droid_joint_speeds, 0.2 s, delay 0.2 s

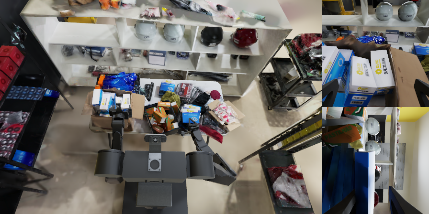R joints -2 35 35 -77 55 -26 4, 441 -252 180, 95 31 -5, 4 2 100, 37. L joints 3 -6 2 121 5 2 -53, 441 241 366, 94 3 -34, 3 -100 -2, 99. Camera -174 -9 1439, 50 -1 -87, 2 -100 2

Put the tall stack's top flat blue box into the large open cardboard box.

[0.00, 0.00, 0.01, 0.00, 0.02, 0.00, 0.02, 1.00, 0.00, 0.00, 0.00, 0.00, 0.00, 0.00, 0.00, 0.01]
